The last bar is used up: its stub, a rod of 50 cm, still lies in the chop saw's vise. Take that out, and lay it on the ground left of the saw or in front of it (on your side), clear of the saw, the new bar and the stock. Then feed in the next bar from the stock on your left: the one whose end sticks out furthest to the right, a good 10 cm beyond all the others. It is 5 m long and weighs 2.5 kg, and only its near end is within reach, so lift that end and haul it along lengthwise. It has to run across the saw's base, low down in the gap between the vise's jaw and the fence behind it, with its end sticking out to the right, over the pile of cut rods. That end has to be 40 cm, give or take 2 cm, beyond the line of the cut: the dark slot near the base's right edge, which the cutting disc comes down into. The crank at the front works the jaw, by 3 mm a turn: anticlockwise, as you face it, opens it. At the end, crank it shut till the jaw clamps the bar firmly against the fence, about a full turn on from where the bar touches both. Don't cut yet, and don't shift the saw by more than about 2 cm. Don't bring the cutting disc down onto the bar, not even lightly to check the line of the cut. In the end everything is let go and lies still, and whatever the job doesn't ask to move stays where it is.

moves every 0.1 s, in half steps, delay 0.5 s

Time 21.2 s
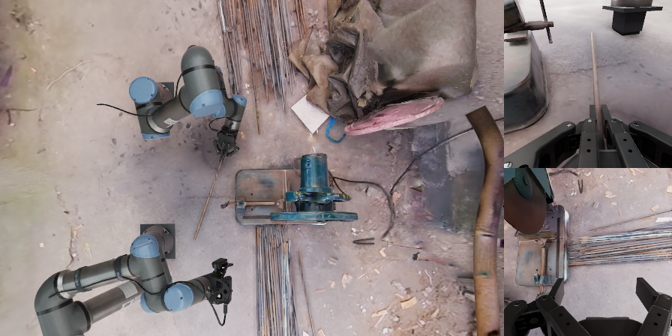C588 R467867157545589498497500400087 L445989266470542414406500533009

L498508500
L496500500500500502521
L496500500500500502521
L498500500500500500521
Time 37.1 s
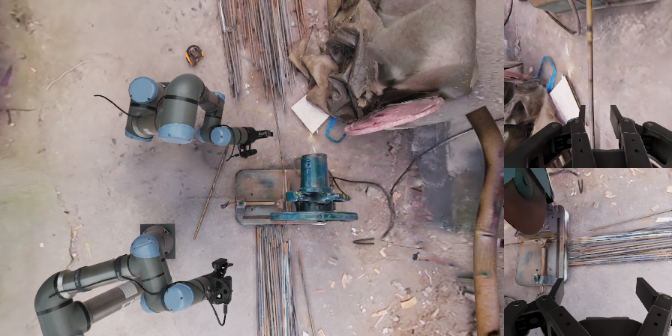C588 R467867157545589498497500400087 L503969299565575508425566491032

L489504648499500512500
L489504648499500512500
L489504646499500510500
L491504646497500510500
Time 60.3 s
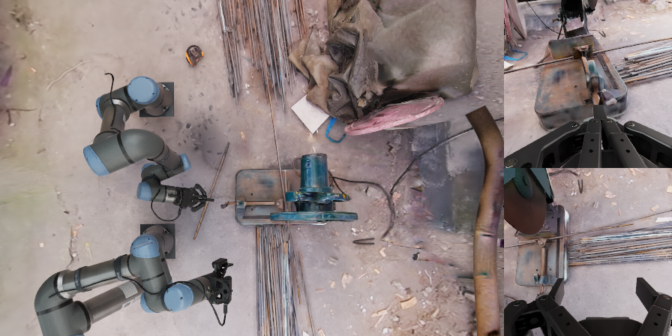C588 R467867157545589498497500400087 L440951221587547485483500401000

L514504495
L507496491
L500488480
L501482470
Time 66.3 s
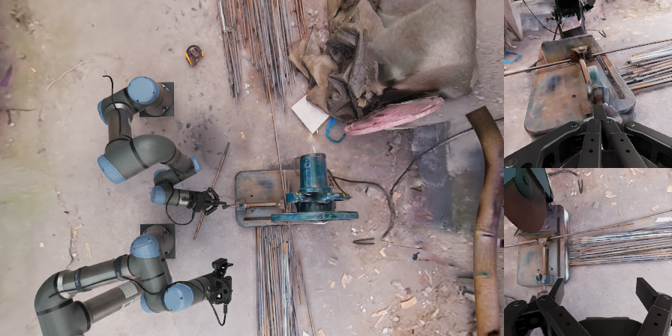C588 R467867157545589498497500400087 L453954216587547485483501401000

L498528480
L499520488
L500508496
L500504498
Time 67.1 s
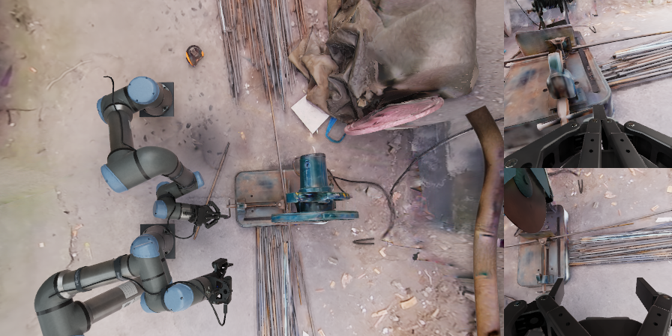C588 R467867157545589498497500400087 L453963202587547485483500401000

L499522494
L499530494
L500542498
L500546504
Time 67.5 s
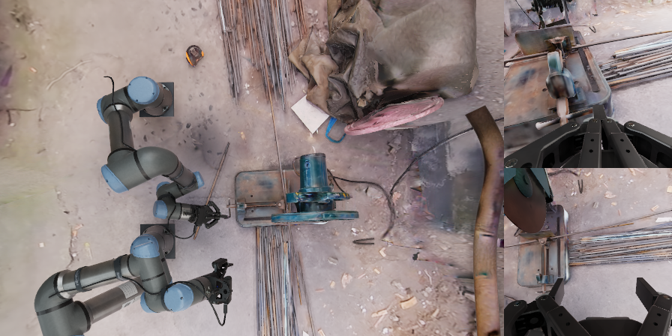C588 R467867157545589498497500400087 L453964202587547485483500401000

L499546512
L500542516
L500538522
L501538524
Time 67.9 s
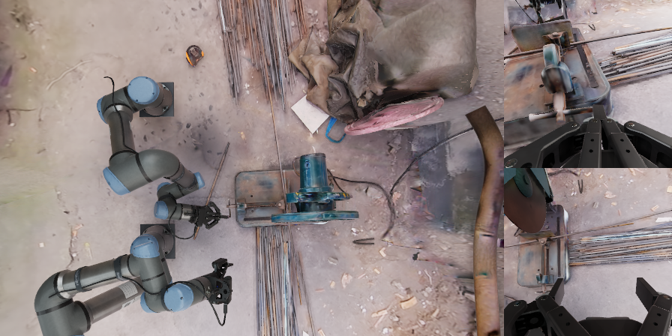C588 R467867157545589498497500400087 L453967201587547485483500401000

L501538528
L501536528
L499534530
L500500500
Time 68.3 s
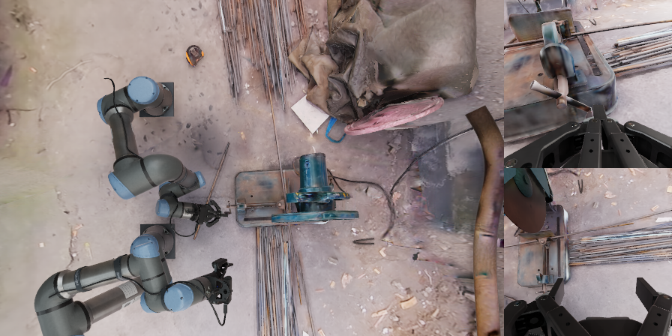C588 R467867157545589498497500400087 L453975202587547485483500401001

L500500500
L501474476
L499488490
L501490494
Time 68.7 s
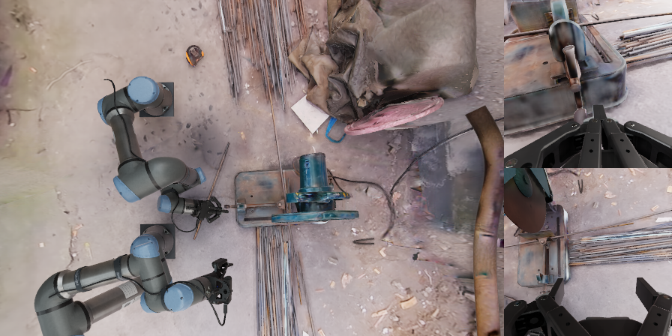C588 R467867157545589498497500400087 L453980206587547484483500402000

L500494500
L502496500
L502496500
hold
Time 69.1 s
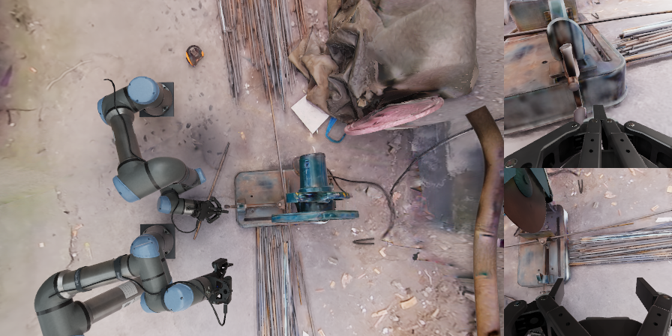C588 R467867157545589498497500400087 L453980205587547485483501402000

hold
L502510500
L502522500
L501532512
L501532524
L500528536
L500524538
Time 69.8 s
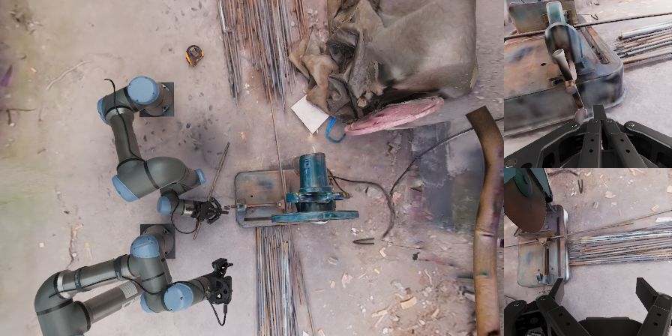C588 R467867157545589498497500400087 L453979205587547485483500402000

L499516544
L499510546
L499496550
L501486550
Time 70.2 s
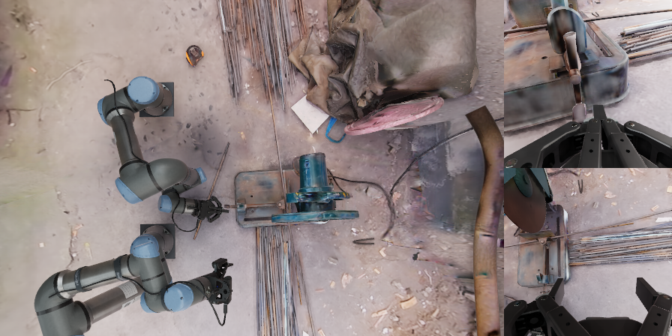C588 R467867157545589498497500400087 L453983207587547485483500402000

L501470550
L503460548
L502458538
L503462528
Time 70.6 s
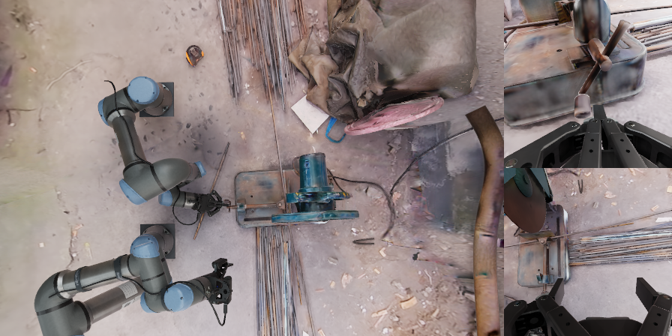C588 R467867157545589498497500400087 L453986214587547485483500402000

L502472516
L501480510
L500490504
L500496500
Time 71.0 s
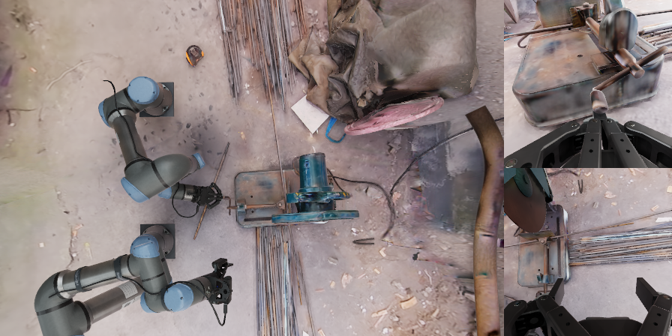C588 R467867157545589498497500400087 L453981223587547485483501402001

hold
hold
L488492499
L478488500
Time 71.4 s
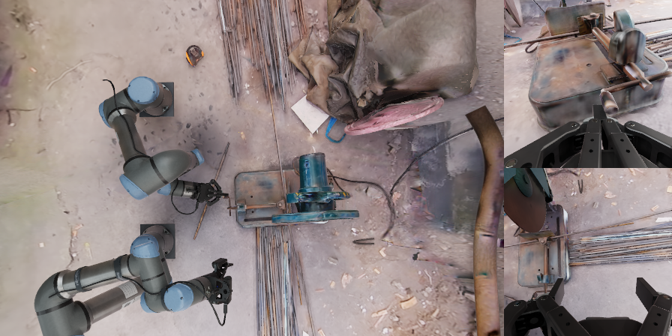C588 R467867157545589498497500400087 L453976226587547485483501401001

L454474499
L440468500
L434448499498500500540
L440438502498500500540
L454422501500500500540
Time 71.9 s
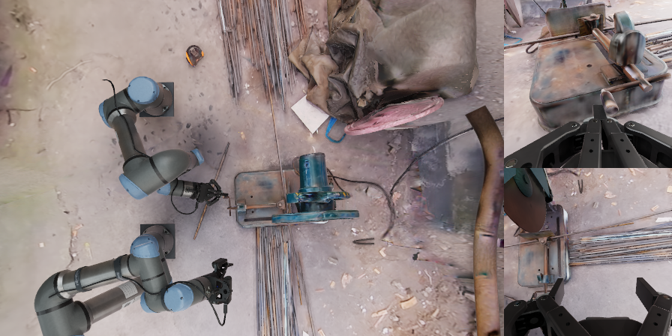C588 R467867157545589498497500400087 L453975226587547485483500401000

L462416502500500500540
L478432500500500500540
L484452502500500500540
L492482501502500500538
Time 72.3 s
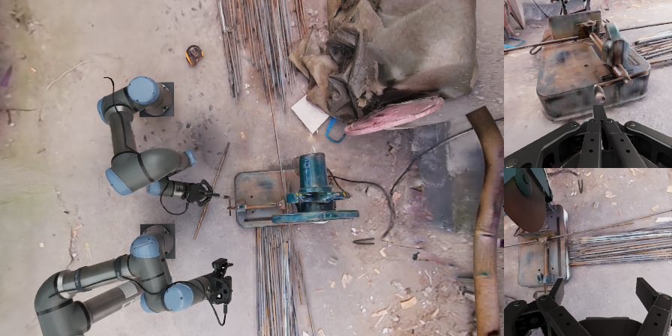C588 R467867157545589498497500400087 L443968226587547485483500401006

L494492503502500500526
L498502502500500502514
L500504502
hold
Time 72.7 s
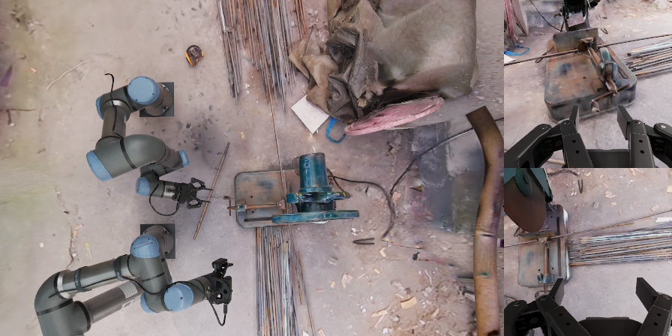C588 R467867157545589498497500400087 L437955226587546484483499401056

hold
hold
hold
hold
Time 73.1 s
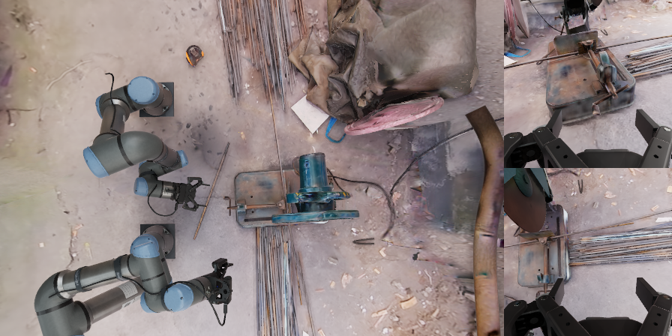C588 R467867157545589498497500400087 L436953226587547485483499401088

hold
hold
hold
hold
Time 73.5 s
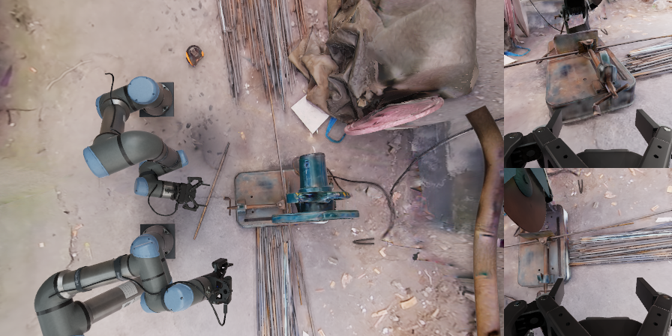C588 R467867157545589498497500400087 L436953226587547485483499401088

hold
hold
hold
hold
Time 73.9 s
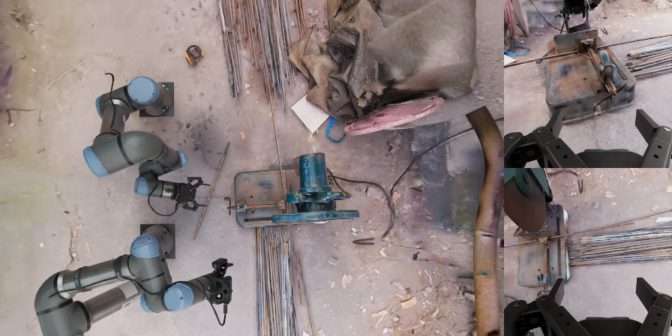C588 R467867157545589498497500400087 L436953226587547485483499401088

hold
hold
hold
hold
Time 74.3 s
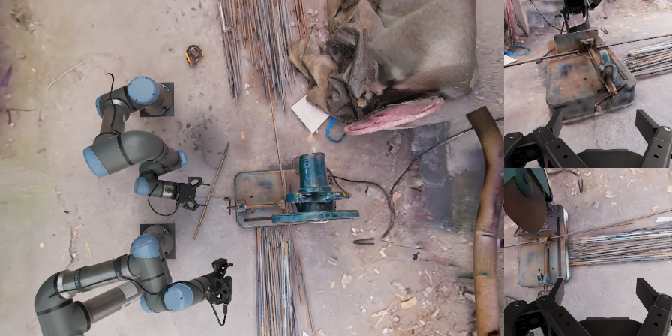C588 R467867157545589498497500400087 L436953226587547485483499401088

done
